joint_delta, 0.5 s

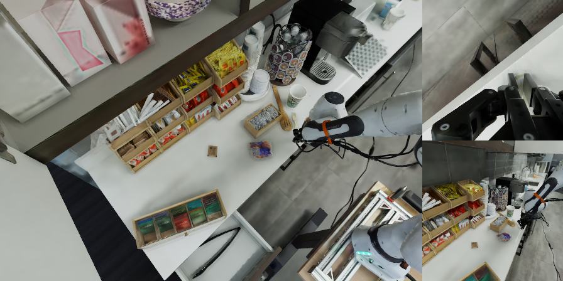R joints -6 21 -11 -135 10 157 14, 483 -156 15, 0 0 -100, 63 78 0, 15. Camera 390 517 1037, 33 -29 -90, -65 -76 0

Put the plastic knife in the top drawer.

R589325564402406430407485
